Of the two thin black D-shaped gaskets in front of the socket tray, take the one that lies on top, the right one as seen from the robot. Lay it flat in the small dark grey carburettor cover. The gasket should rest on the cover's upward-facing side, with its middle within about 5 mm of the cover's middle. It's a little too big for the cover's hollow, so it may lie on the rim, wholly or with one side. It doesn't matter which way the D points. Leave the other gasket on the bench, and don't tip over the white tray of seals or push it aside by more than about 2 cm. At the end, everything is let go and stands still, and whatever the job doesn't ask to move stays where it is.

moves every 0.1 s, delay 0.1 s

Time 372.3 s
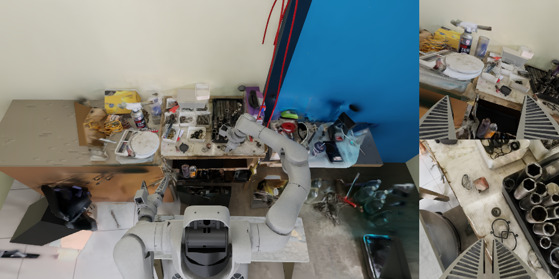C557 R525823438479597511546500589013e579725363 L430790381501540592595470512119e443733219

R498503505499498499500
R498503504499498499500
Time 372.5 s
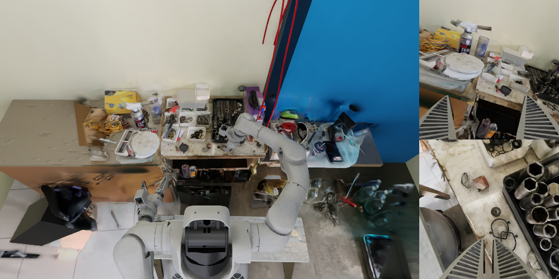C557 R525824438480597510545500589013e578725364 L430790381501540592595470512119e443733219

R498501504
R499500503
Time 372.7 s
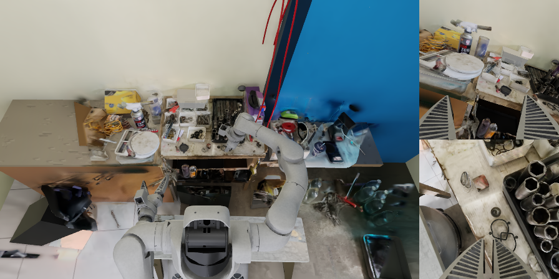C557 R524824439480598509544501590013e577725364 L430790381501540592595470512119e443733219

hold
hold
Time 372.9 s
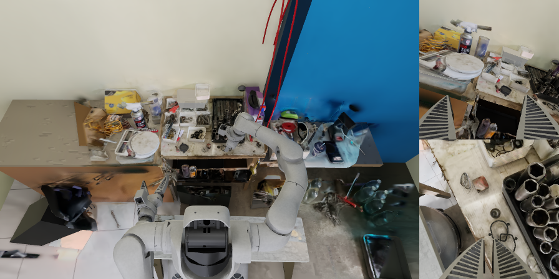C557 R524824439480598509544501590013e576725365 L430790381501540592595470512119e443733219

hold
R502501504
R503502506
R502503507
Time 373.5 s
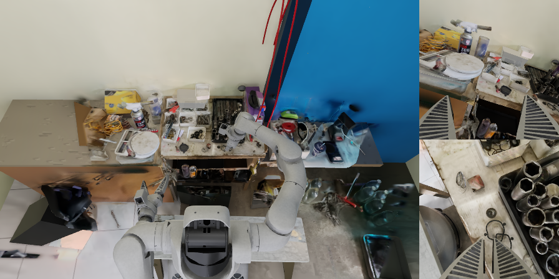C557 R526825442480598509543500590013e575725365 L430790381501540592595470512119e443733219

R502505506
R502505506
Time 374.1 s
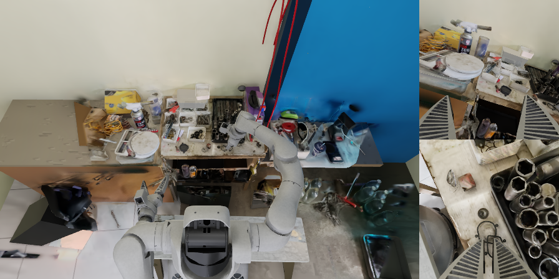C557 R527828445480598509542500591013e572726366 L430790381501540592595470512119e443733219

R500506499
R500506499
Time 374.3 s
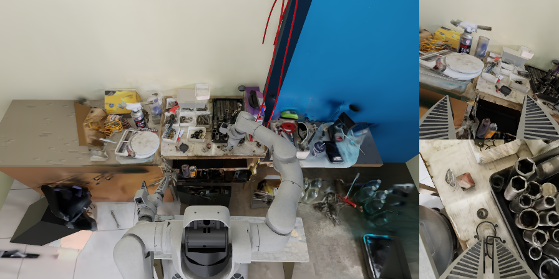C557 R527829445480598509542500591013e572727366 L430790381501540592595470512119e443733219

R500505498
R500505498
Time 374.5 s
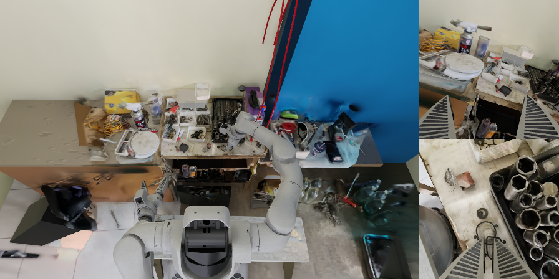C557 R527830445480598509542500591013e571727366 L430790381501540592595470512119e443733219

R500505499
R501505500
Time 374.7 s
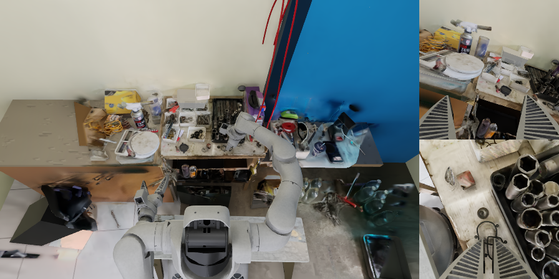C557 R527830445480598509542501591013e571727365 L430790381501540592595470512119e443733219

R501505500
R501504499
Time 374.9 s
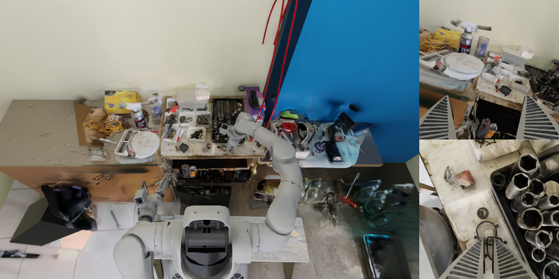C557 R527831445480598509542501591013e571728365 L430790381501540592595470512119e443733219

R500502499
hold
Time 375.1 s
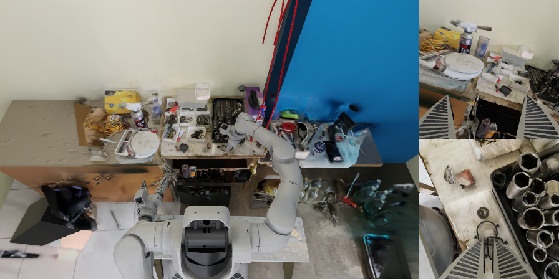C557 R527832445480598509542501591013e571728365 L430790381501540592595470512119e443733219

hold
hold
hold
R501502500
R501502500
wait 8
R501502500500499500487
R501502500500499500487
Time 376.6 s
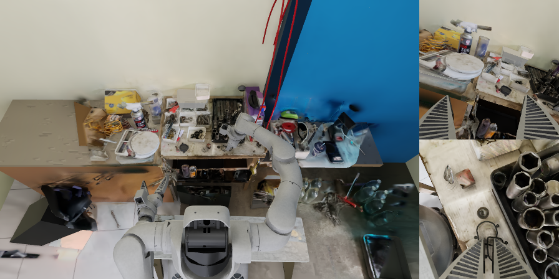C557 R527832445480598509542500591004e571728365 L430790381501540592595470512119e443733219

hold
R500501498
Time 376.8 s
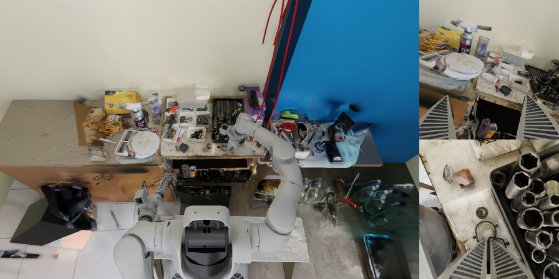C557 R527832445480598509541500591001e571728365 L430790381501540592595470512119e443733219

R500501498
R500501498
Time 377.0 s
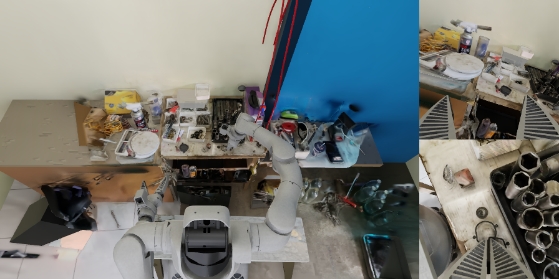C557 R527832445480598509541500591001e571728365 L430790381501540592595470512119e443733219

R500501498
R500501498
R500501498
R500501498
R499496498
R499491498
R495479499500503501499
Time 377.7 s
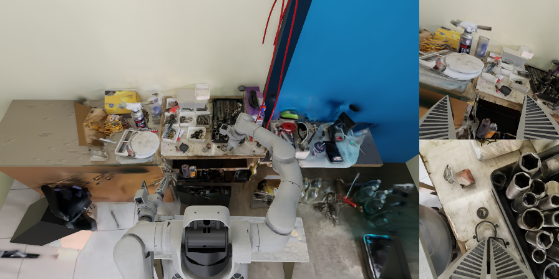C557 R527831445480598509541500591001e572727365 L430790381501540592595470512119e443733219

R492470499501506503499
R479464500503509504499
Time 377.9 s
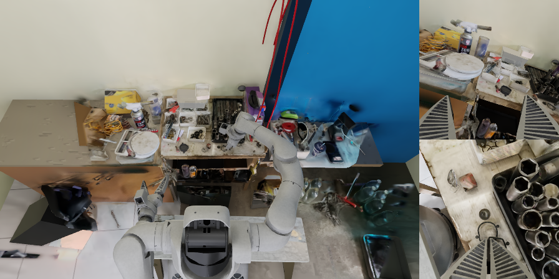C557 R525825445478597510544500590001e573725365 L430790381501540592595470512119e443733219

R470464499503511504499
R466475495502510503499
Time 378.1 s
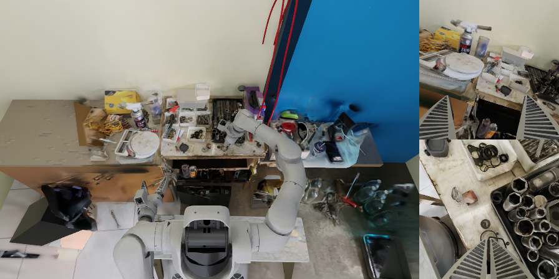C557 R518817446476596516551499586001e573725366 L430790381501540592595470512119e443733219

R467487493501509502499
R468493491500507502499
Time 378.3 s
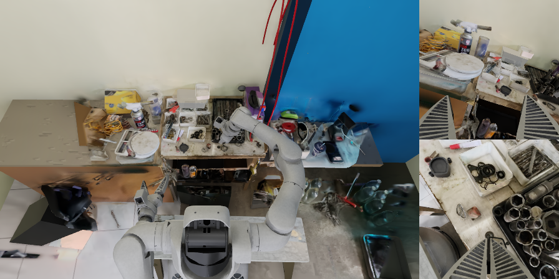C557 R512813446476595519557498582001e571726366 L430790381501540592595470512119e443733219

R466497491500506503499
R463498491501507503499
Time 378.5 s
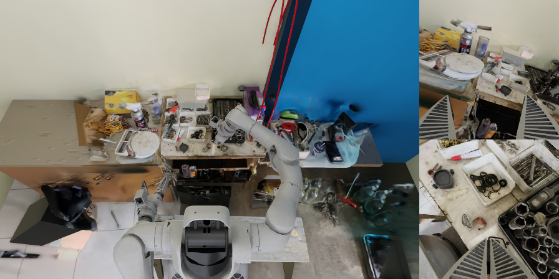C557 R506811446475594522561498579001e566729366 L430790381501540592595470512119e443733219

R464501490500507503499e480511500
R463506487499506503499e480510499
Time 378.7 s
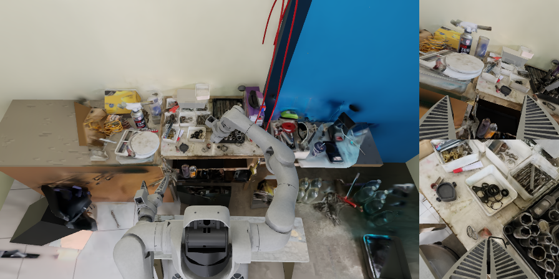C557 R498812443474594523565499576001e562731366 L430790381501540592595470512119e443733219

R464500499502507503499
R462501496502507503499
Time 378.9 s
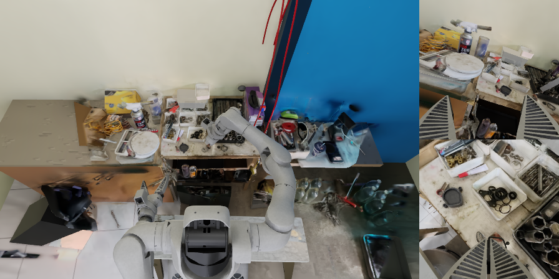C557 R492811445474593527569498572001e558734366 L430790381501540592595470512119e443733219

R463507491500507503499
R463509490500506503499e482510495
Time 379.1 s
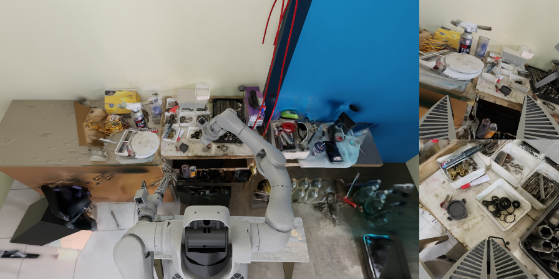C557 R485811444474592530573498568001e553737365 L430790381501540592595470512119e443733219

R465508492501506503499e488505497
R479501501502505502499
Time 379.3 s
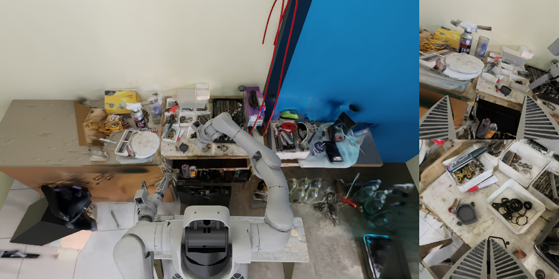C557 R478814442474591531576499565001e550739364 L430790381501540592595470512119e443733219

R482501500501504502499
R482504497500503502499
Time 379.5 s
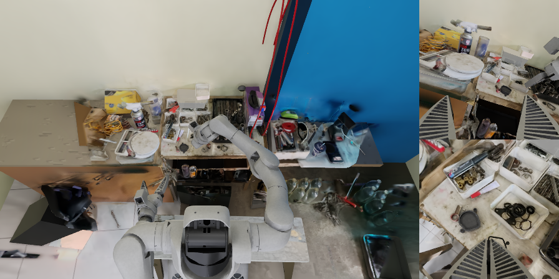C557 R476814443475591533577498563001e548739364 L430790381501540592595470512119e443733219

R481503497500503503499e497498501
R484501498500503502499e501495502
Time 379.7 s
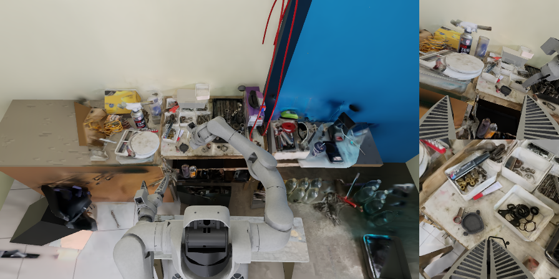C557 R471816441473591533578500562001e547740363 L430790381501540592595470512119e443733219

R491497504501503501499
R493496504
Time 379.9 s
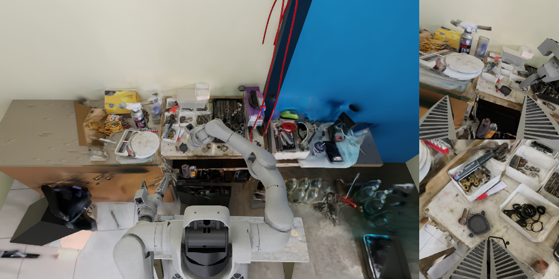C557 R470816441474590534579500561001e547739364 L430790381501540592595470512119e443733219

R493500500500501501499
R493500500500502501499
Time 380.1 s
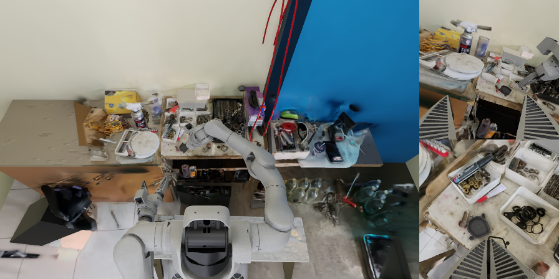C557 R469815442474590535580500560001e546739364 L430790381501540592595470512119e443733219

R493501499e503497502
R492501498500501502499e504496502
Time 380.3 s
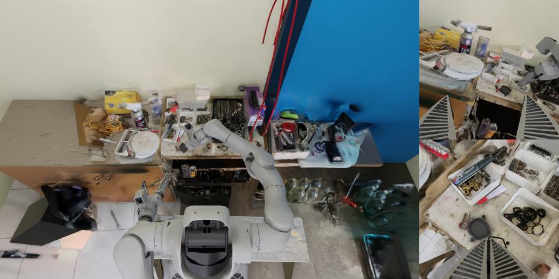C557 R468817441474590535580500559001e546739364 L430790381501540592595470512119e443733219

R494497504
R495498501501501501499
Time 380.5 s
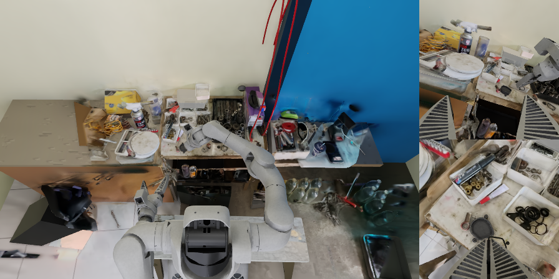C557 R467816442474590536581500559001e546738364 L430790381501540592595470512119e443733219

R496499500
R496499499
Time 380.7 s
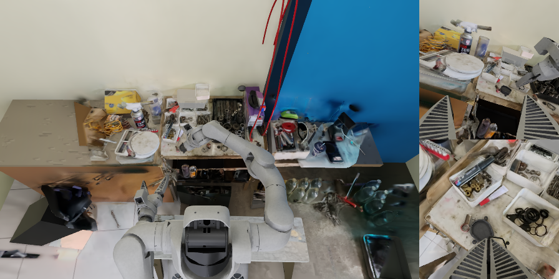C557 R467816442474589537581499558001e546738364 L430790381501540592595470512119e443733219

R497499499
R498500499
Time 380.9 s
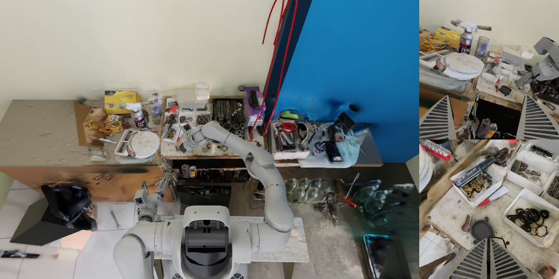C557 R466816442474589537581500558001e546739364 L430790381501540592595470512119e443733219

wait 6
R494501502
R489502504
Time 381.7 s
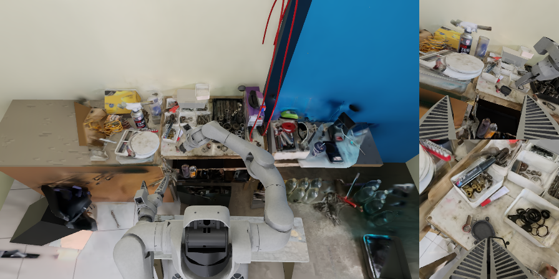C557 R465817441473590536581501558001e545738364 L430790381501540592595470512119e443733219

R483502508
R480503509
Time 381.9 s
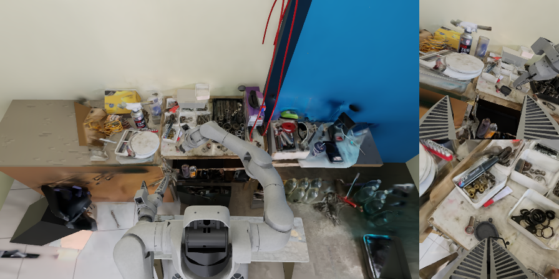C557 R462818442474590536581501558001e541737364 L430790381501540592595470512119e443733219

R486501507
R490503506
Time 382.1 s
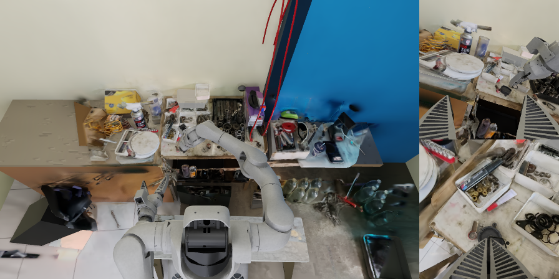C557 R459819443473590536581501558001e538736364 L430790381501540592595470512119e443733219

R491507506
R491507505
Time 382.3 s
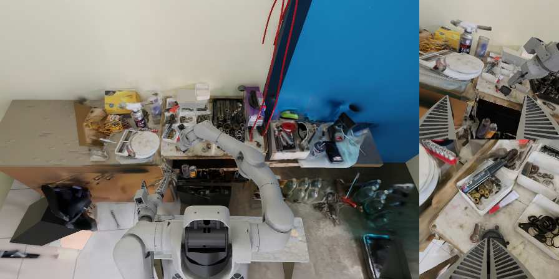C557 R457821444473590536581501558001e535736363 L430790381501540592595470512119e443733219

R493504505
R496504505
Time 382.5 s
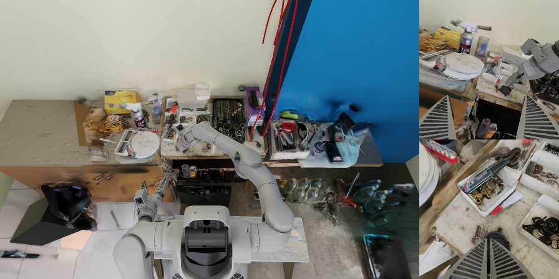C557 R456822445473590536581501558001e533736363 L430790381501540592595470512119e443733219

R498504504
R500504503
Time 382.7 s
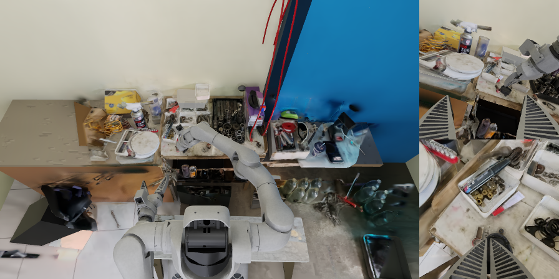C557 R455823445473589536581501558001e531736363 L430790381501540592595470512119e443733219

R500504503
R501505502
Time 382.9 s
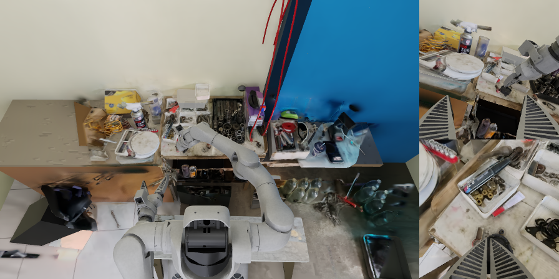C557 R455824445473589536581501558001e531736362 L430790381501540592595470512119e443733219

R501505501
R501505501
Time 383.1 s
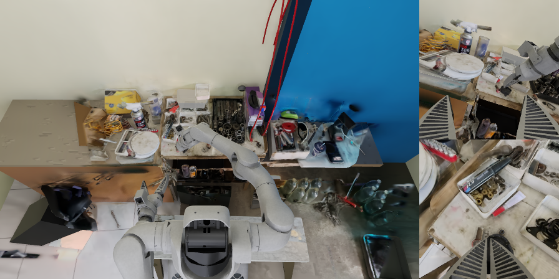C557 R455825445473589536581501558001e531736362 L430790381501540592595470512119e443733219

R501503502
R501501502
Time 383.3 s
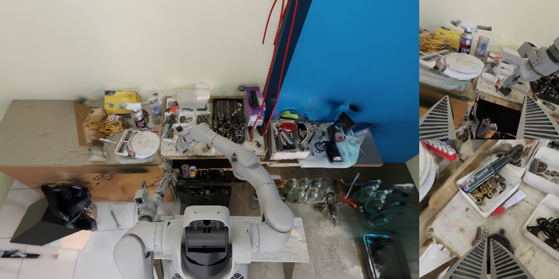C557 R455825445473589536581501558001e530736362 L430790381501540592595470512119e443733219

R501500502
R501499502
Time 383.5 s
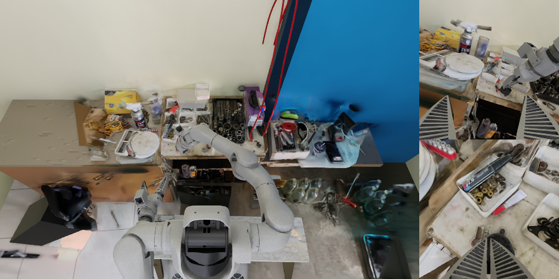C557 R455826445473589536581501558001e530736362 L430790381501540592595470512119e443733219

R501499502
hold
hold
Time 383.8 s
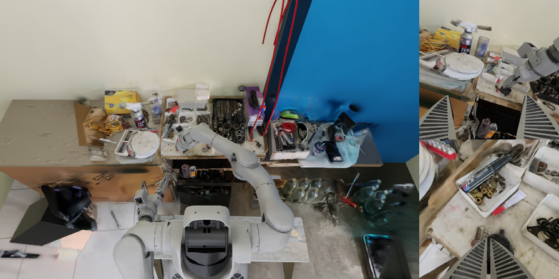C557 R455825446474589536581500558001e530736362 L430790381501540592595470512119e443733219

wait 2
R499500501
R498500502
R499500502
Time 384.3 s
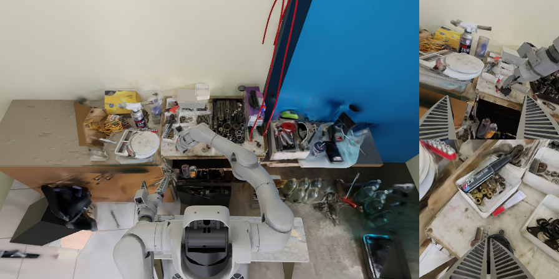C557 R455826446474589536581500558001e530736362 L430790381501540592595470512119e443733219

hold
R500500500499501500514
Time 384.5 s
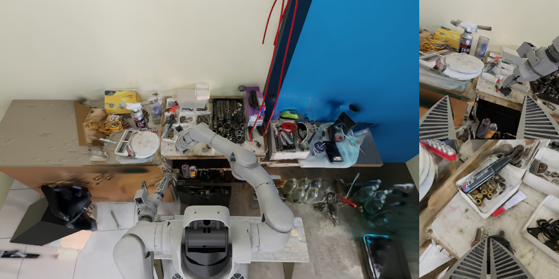C557 R455826446474589536581500558001e529736362 L430790381501540592595470512119e443733219

R500500500499501500508
R499499499500500501505
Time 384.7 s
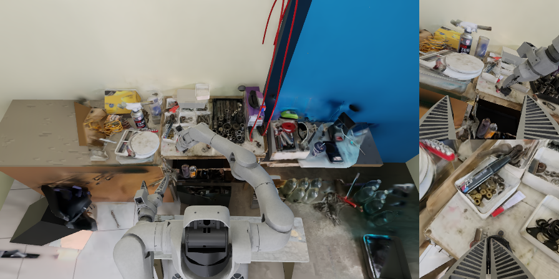C557 R455825446474589536582500558009e529736362 L430790381501540592595470512119e443733219

R500500499
hold
